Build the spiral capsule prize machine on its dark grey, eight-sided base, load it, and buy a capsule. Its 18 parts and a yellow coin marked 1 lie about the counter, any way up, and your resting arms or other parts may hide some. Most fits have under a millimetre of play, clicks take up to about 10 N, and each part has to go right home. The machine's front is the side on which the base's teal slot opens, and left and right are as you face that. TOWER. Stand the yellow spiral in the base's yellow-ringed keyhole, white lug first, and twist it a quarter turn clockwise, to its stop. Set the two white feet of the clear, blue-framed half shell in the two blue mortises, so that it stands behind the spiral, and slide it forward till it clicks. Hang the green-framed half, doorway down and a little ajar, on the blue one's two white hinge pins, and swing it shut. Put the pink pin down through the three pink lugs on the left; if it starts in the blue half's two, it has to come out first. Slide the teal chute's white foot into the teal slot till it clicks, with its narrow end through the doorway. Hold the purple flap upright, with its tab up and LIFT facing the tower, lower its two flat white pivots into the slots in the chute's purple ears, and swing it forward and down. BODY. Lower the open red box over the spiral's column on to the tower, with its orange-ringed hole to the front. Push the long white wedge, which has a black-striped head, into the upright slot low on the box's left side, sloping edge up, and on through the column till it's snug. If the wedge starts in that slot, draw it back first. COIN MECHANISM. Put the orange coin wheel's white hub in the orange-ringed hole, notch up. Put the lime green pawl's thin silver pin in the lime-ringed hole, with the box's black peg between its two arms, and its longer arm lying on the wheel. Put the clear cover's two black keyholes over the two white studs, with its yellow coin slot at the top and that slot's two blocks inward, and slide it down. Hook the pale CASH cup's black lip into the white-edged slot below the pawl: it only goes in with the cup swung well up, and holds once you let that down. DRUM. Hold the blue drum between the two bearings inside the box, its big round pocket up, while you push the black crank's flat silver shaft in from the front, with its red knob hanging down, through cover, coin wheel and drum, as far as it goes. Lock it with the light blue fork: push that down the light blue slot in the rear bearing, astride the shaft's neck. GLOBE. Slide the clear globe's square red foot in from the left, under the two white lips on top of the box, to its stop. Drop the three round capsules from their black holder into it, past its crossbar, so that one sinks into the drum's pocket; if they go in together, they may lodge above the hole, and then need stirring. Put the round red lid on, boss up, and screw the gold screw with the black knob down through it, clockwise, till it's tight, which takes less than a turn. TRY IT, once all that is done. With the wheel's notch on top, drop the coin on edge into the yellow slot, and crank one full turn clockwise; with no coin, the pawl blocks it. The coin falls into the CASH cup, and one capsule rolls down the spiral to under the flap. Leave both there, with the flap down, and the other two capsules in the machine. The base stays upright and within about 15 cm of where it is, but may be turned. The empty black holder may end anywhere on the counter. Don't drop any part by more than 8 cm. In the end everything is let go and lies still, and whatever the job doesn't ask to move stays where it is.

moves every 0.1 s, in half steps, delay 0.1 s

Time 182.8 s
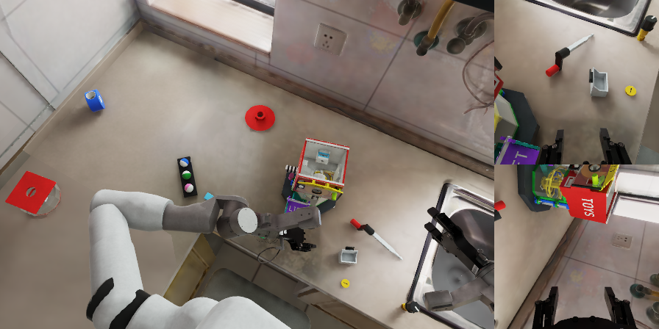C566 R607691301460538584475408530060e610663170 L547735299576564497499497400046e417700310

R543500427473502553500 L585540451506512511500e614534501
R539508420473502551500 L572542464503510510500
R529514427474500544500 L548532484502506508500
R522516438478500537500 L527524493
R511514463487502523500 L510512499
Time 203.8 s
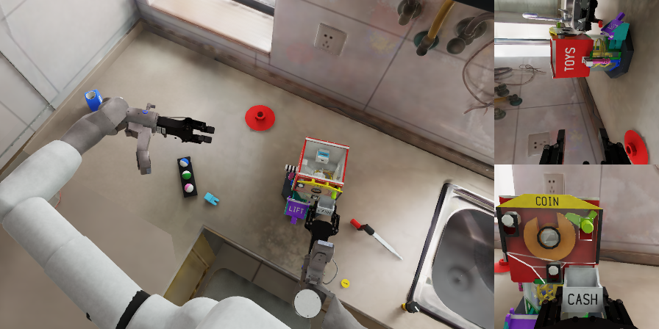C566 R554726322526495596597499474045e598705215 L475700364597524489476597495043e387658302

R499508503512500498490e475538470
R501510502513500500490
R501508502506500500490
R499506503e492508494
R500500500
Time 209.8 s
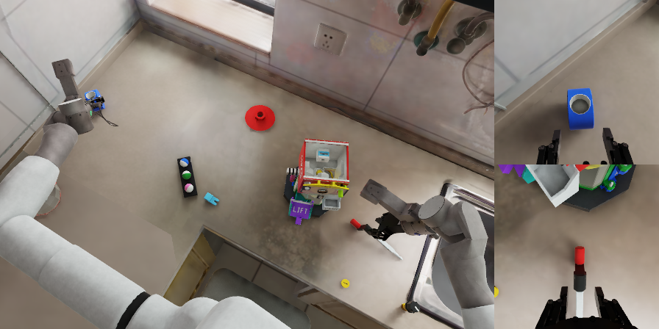C566 R590736308480597516564501577034e613668218 L368733414475570567594501535054e380662293

Re502484499 L501506504
L502504499
L504504501
L506504500
L506504498
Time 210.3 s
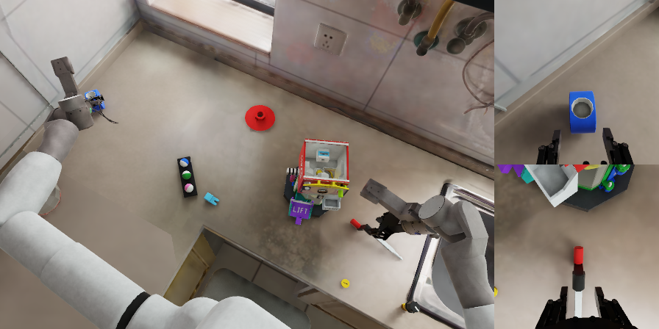C566 R590735308480597516564500577034e613666218 L367734415474571565593500537054e381662295

L504504499
hold
hold
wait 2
L496512512
L491526524503498501500
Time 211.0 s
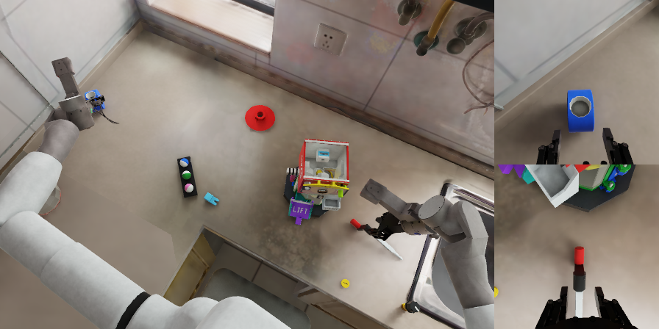C566 R590736308480597516564500577034e613666218 L367735416475571565593499537054e382663297

L488530529
L489530525
L488524523
L490522520
L494514513
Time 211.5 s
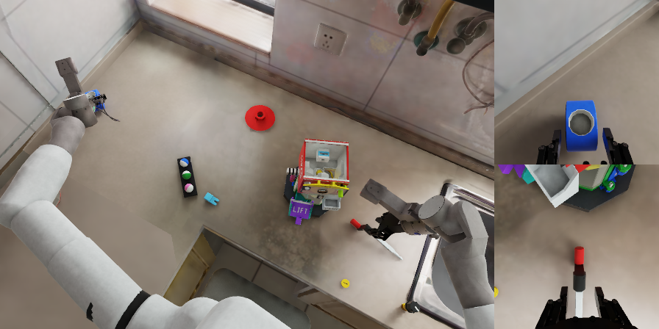C566 R590736308480597516564500577034e613666218 L365741422474571566593499537054e387665303

L497506503
L500500500500500500460
L500500500500500500460
L501500502500500500460
L501500502500500500461
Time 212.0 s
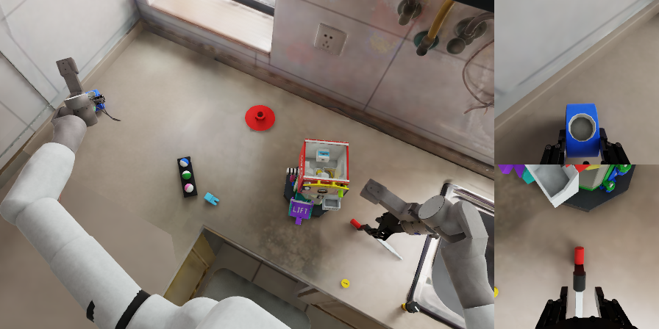C566 R590736308480597516564500577034e613666218 L365742423474571566593500538040e389666304

L500500500500500500461
L502500499500500500461
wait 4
R495518504494498508500
R490536508490496514500
R489544506489496512500
R489542504492496507500
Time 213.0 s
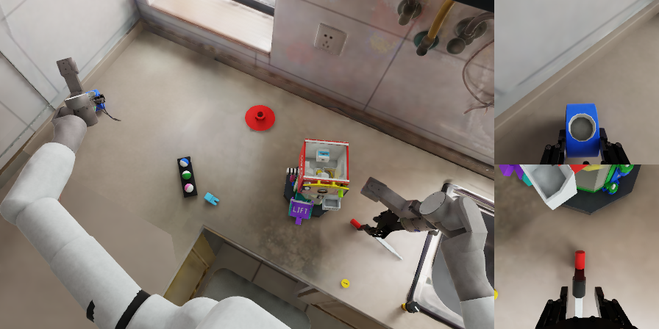C566 R589739309474596513562506578034e612667221 L365742423474571566593500537040e389666304

R489536504495498504500e494496519
R487536500e496494514
R497518499
R497506499
R498500501500500500466
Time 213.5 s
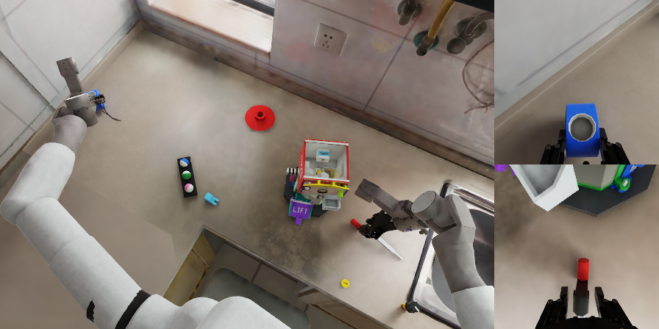C566 R587746310472596509561510578034e611668225 L365742423474571566593500537040e389666304

R498500501500500500466
R498500501500500500479
R498500501500500500481
R500500500500500500481
R500500500500500500481
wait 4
L500492500
L500486500
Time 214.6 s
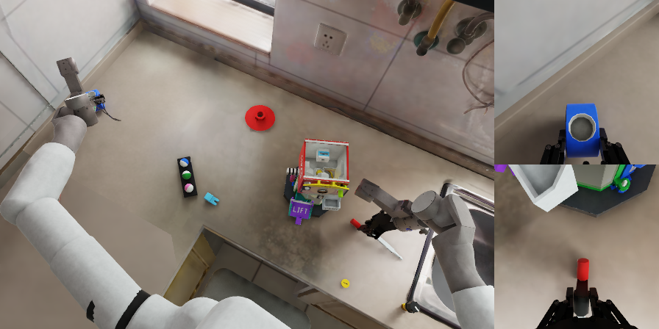C566 R587746310472596509561510578020e611668225 L365742422474571565593500537040e388665304

L496470501
L493454504
Re501482504 L497432503503504501490
Re499480504 L505420503503508501490
L533408491504518499490
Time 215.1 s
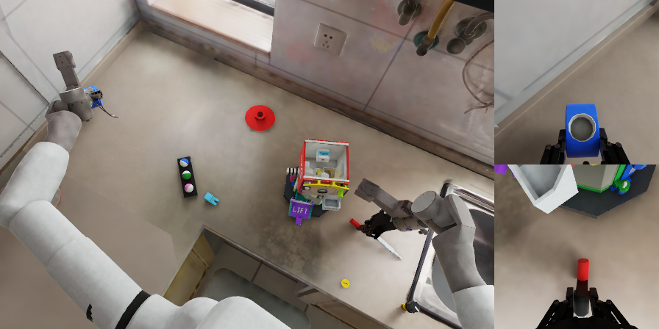C566 R586746310472595509561511578020e611667225 L366734422475572565594501535040e386663301

L563402479504528499490
L585408470506532498490
L596418466506534498490
L601430463504534499490
Re499480504 L603434462504532499490
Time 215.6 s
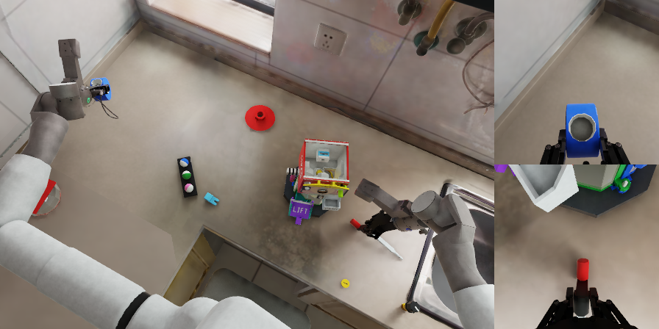C566 R587746310472596509561510578020e611665225 L387713413495572570600501507040e377661289

R502494499e501478502 L605440459504532499490
R506488498 L605444459504532499490
R507472496 L605448459502530499490e492486482
R510462492 L606450459502530499490e496482489
R516446492500498500490 L608458456503532501490
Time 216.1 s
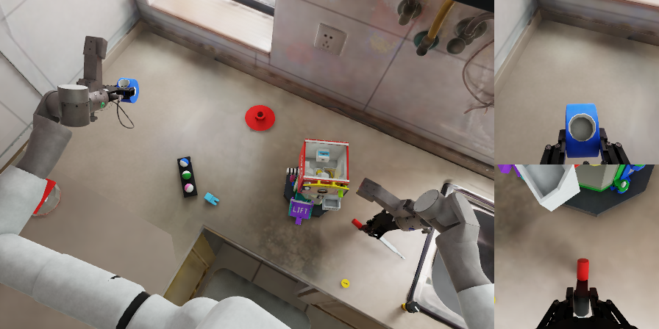C566 R588742309472596509561510579020e611660225 L414700402515571569598500479040e375661283

R516436492 L605462455503532501490
R507410489504480499490 L606460457503530501490
R496388482505464496490e496428489 L608458458502530499490
R479384480506450492490e488406496 L614460456504532499490
R469390475505442490490 L614462456504532499490
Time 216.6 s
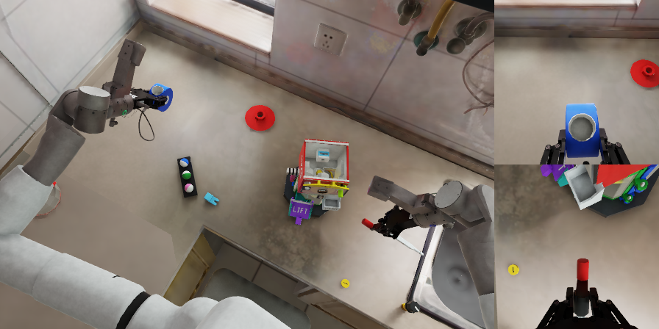C566 R588723305472596504545509589020e611650222 L439693391531572562589500455040e375660284

R457410470505440490490 L614466456502532499490
R458422469506442487490 L614466456502532499490
R451440466505440490490 L614466456504530499490
R448450464505440490490 L616466456503530497490
R447464461505442490490 L614470456502532499490
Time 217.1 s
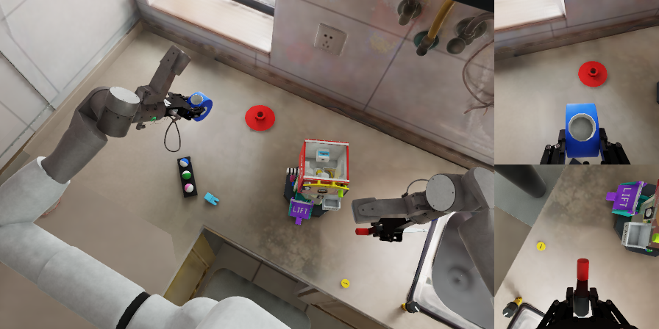C566 R577704297480598495492503600020e603626222 L467687378547571552574500432040e380661293

R443470460503440491490 L613472454502532499490
R441482460503440491490e469458495 L616472456504532499490e550520562
R441488462503440491490 L615474454501532497490e553512560
R439498463504440492490 L617482453499532496490
R438504464504440494490 L612482457502532499490
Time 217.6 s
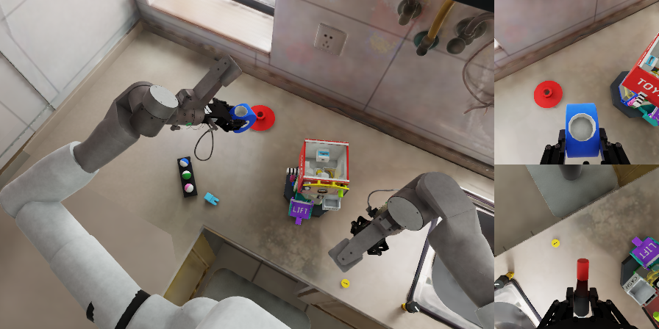C566 R563699288493599491442503581020e596615221 L496682366560571536551500414040e391662306

R438512466503440495490e469470508 L616482456502534499490
R439518469502438493490e462466512 L615484454502534499490
R448528477501440491490 L615490454502534499490
R449534485502440493490 L615492454500534500490
R459538503501450496490 L613500454499536498490
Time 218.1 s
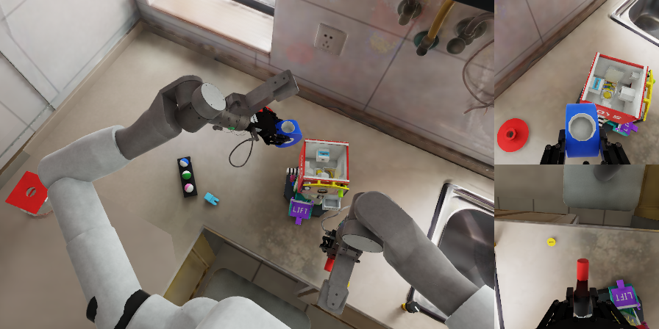C566 R550703282506600495408507538020e590611225 L524679353568571516523501403040e408659319

R469538514499458496490e466494543 L614506456501536497490e579468529
R482528521497474499490e463488533 L591524464500534500490e565468519
R498516520499486498490 L572534474503530501490
R502506512 L539532491500518500490
R497504499 L518528498500510500490
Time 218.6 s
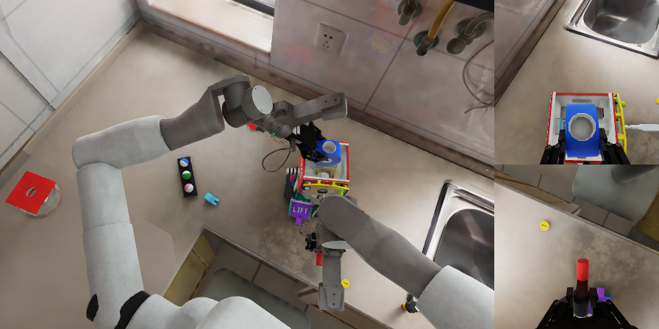C566 R545710287511599499401511511020e584610233 L548685342570571494491500400040e424654325

R497500497e485488499 L504514507
R497500497e485488499 L503506503
L503498503
L501496504
L501496504
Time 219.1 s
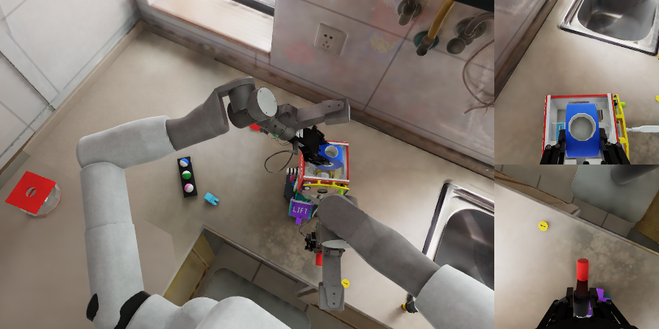C566 R545710287510600498401510511020e583610233 L548687343570571493490501401040e425654325

L501498504
L501498504
hold
hold
hold
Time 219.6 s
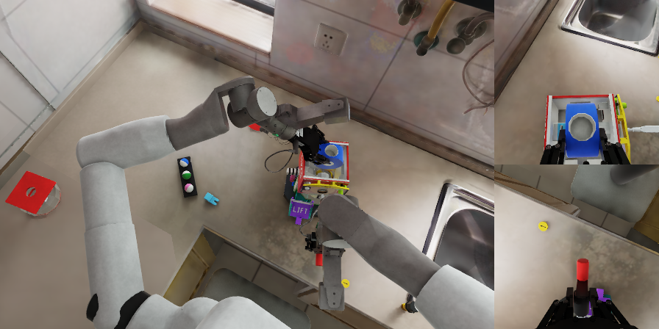C566 R545710287509600498401510511020e583609232 L549687343570571494490501401040e425655325

hold
L500506500
L500514500
L497520499
L497522499
L498522501
L498518501
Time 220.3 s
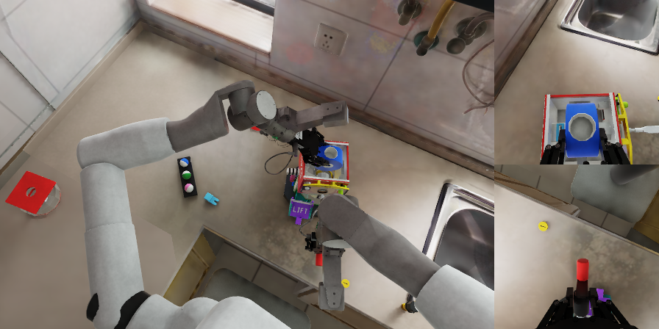C566 R545710287509600498401510511020e583609232 L549690343570571493490501401040e425656325

L498516501e495492497
L498516501e495490497
L496516501
L498514501
L498516501
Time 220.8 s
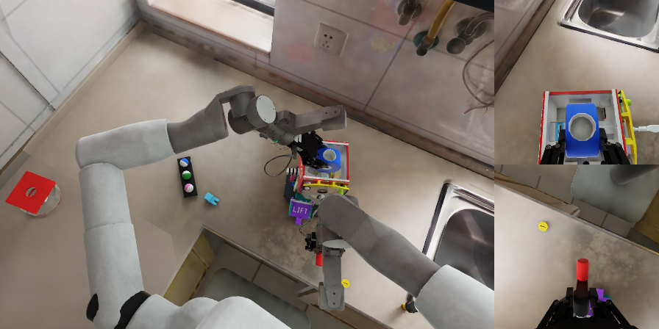C566 R545710287509600498401510511020e583609232 L549693343570571494490501401040e424655325

L498522501
L498524501
L497524499
L498524501
L498524501
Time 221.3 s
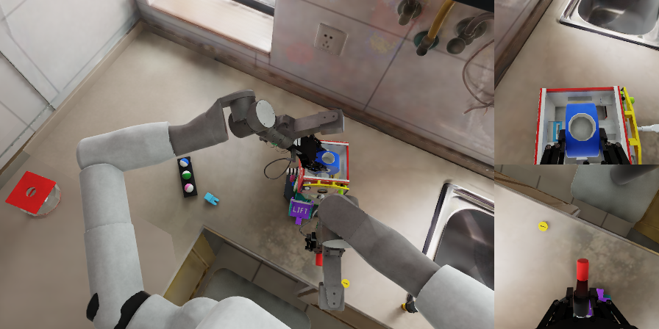C566 R545710287509600498401510511020e583609232 L549698343570571493490501401040e424657325

L498524501
L498524501
L498524501
L498524501
L498516501
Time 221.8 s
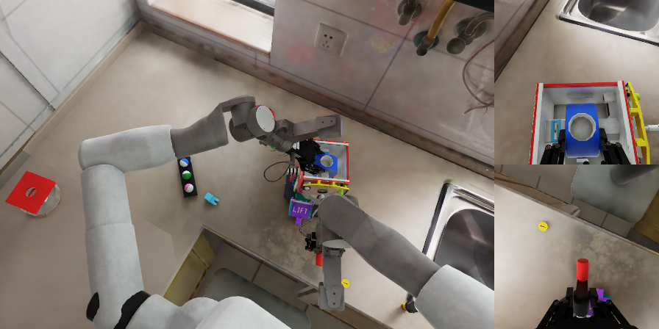C566 R545710287509600498401510511020e583609232 L549703343570571493490501401040e424659325

L496508501
L498502501
hold
hold
hold
L497502499
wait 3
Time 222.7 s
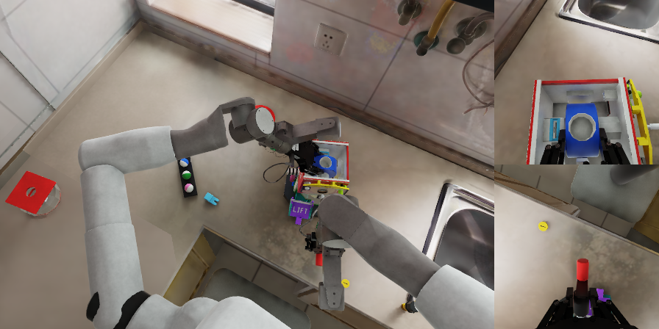C566 R545710287509600498401510511020e583609233 L548704343570571494490501401040e424660325

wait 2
R499500504
R501500508498500501490
R499500511497500503490
R500502506
R502502506
R502502508
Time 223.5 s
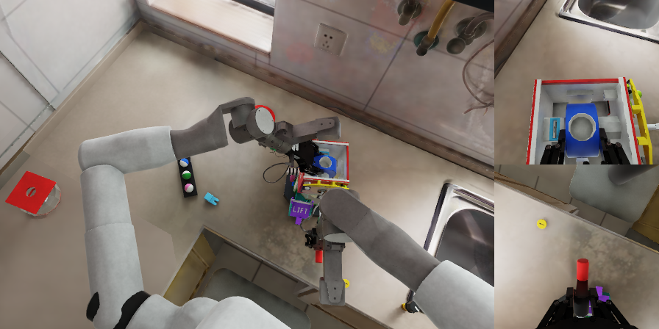C566 R545710289508600497401508511020e582610234 L548704343570571494490501401040e424660325

R501502508
R501502508
R502502508
R502502508
R502502508
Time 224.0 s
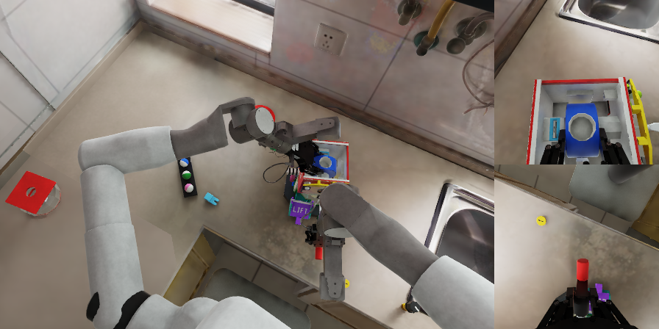C566 R545710291508600497401508511020e582610235 L548704343570571494490501401040e424660325

R503502510
R503502510
R501502510
R501502510
R503502510
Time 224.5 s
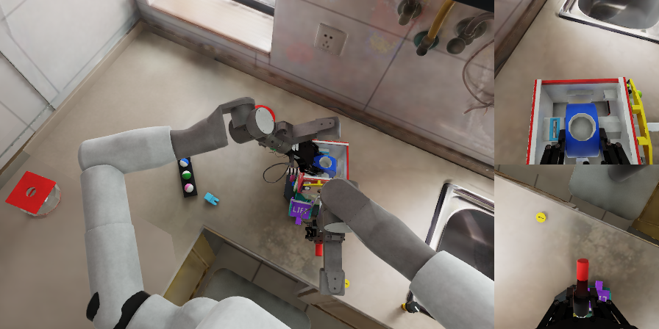C566 R545710293508600497401508511020e581611236 L548704343570571494490501401040e424660325

R503500510
R503500510
R501502510
R502502512
R503502510
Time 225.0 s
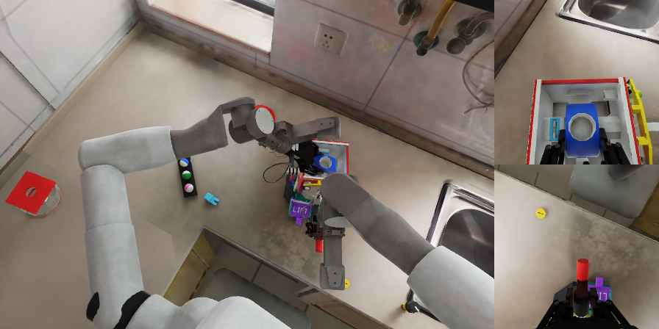C566 R546710296508600497401508511020e581612238 L548704343570571494490501401040e424660325

R503502510
R503502510
R501502510
R502502508
R503502510
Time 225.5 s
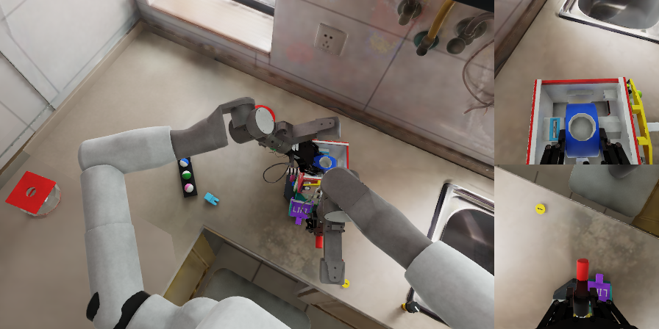C566 R546710298508600497401508511020e580612239 L548704343570571494490501401040e424660325

R503502510
R502502512
R503500510
R503500510
R501502510
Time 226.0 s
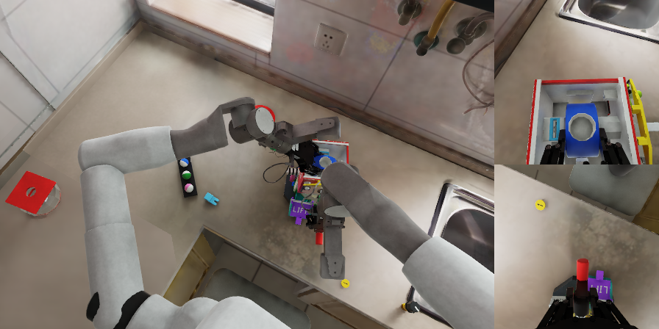C566 R546710301508600497401508511020e579613241 L548704343570571494490501401040e424660325

R502502512
R503502510
R503502510
R501502510
R501500510
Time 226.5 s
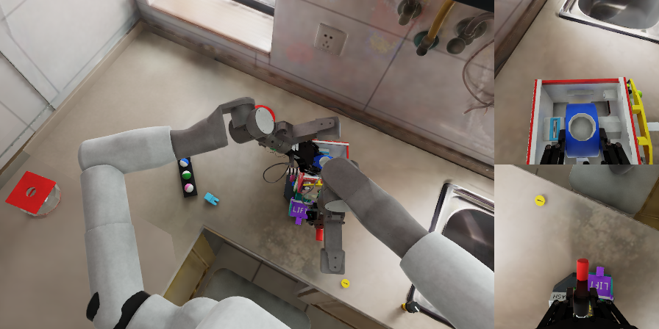C566 R546710303508600497401508511020e579614242 L548704343570571494490501401040e423660325

R503500510
R503502510
R503502510
R503502510
R503502510
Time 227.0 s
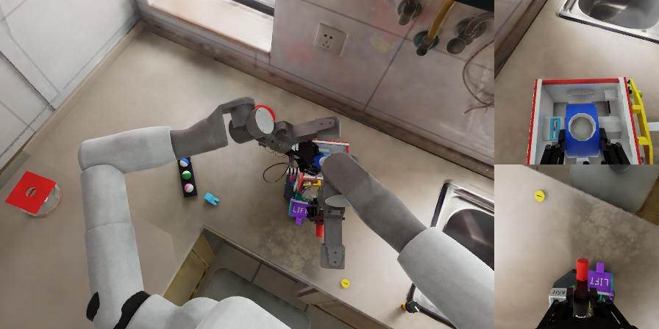C566 R547709306508600497401508511020e578615244 L548704343570571494490501401040e423660325

R501502510
R501502510
R501502510
R502502508
R502502508
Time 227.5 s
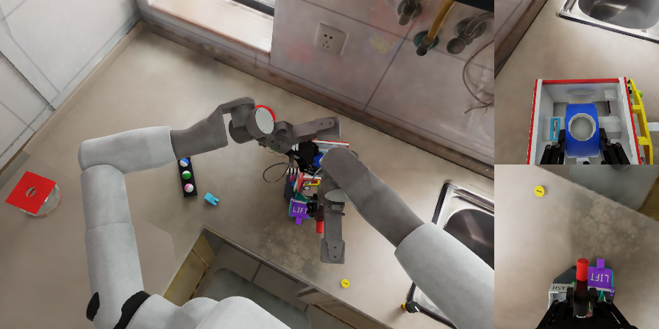C566 R547709308508600497401508511020e577616246 L548704343570571494490501401040e423660325

R503502510
R502502512
R501502510
R503502510
R503502510
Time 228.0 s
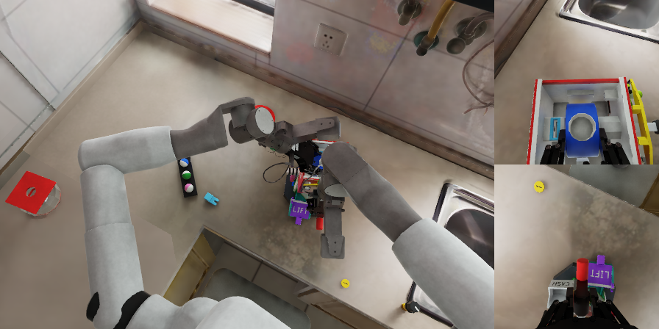C566 R547709310508600496401508511020e576617247 L548704343570571494490501400040e423660325

R502502512
R502502514
R502502514
R503502510
R503500510
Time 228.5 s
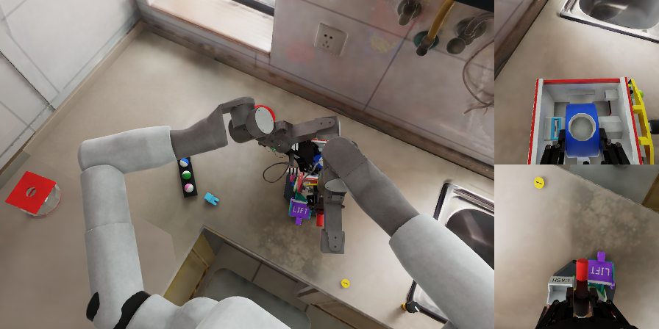C566 R547710312508600496401508511020e575618249 L548704343570571494490501400040e423660325

R502500512
R502500514
R502500512
R501502510
R502502512
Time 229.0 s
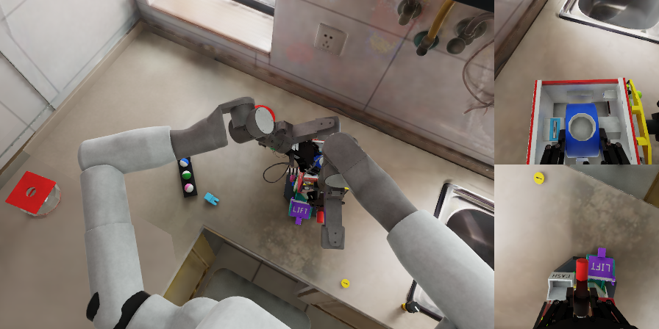C566 R548709315508600496401508511020e574618250 L548704343570571494490501401040e423660325

R502500512
R501500510
R501502510e504512507
R502502512e505514509
R502500512
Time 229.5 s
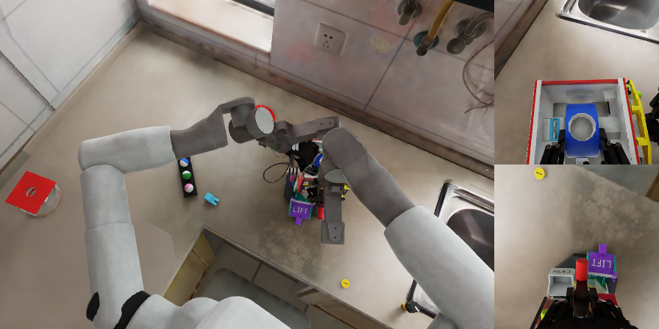C566 R548710317509600496401509511020e574620252 L548704343570571494490501401040e423660325

R501500510
R501498510
R502498512
R504498511
R504498511
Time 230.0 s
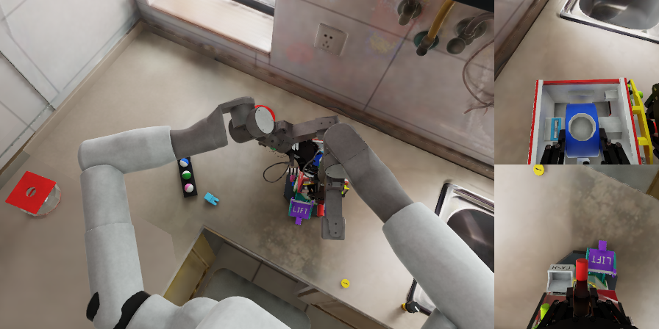C566 R548710319508600496401508511020e573621253 L548704343570571494490501400040e423660325

R502498508
R502498506
R500500500500500500490
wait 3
R498500501 L499502498500504500490
R498500501500504500490
R496498501 L500502500498504501490
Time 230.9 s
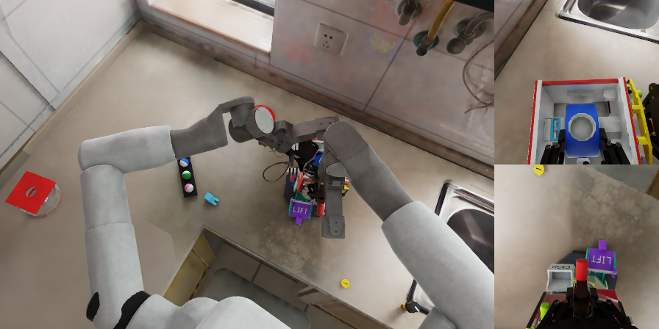C566 R548710319508600495401508511020e573622253 L548704343570571493488501401040e424659325

R496498501500506500490 L501500502498504501490
R496498501498506501490 L501500504500504500490
R497498503498506501490 L501500504500504500490
R495498504500506500490 L501500504500506500490
R494498502502508499490 L501500502500508500490
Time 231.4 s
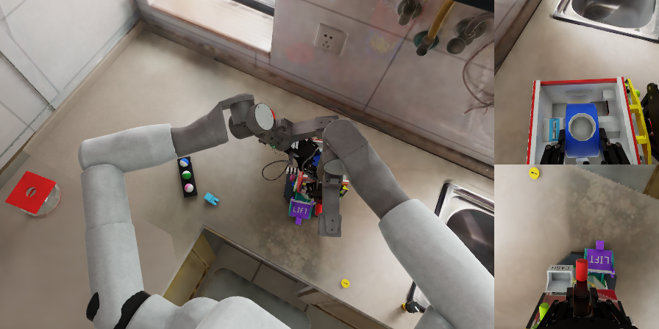C566 R547710320507600494401508515020e571622254 L548704343570571489485500401040e424659325

R496498501
R496498501500506500490 L501500502500504500490
R494498502500508500490 L501500502500506500490
R496498501
R496498501502506499490 L501500502500504500490
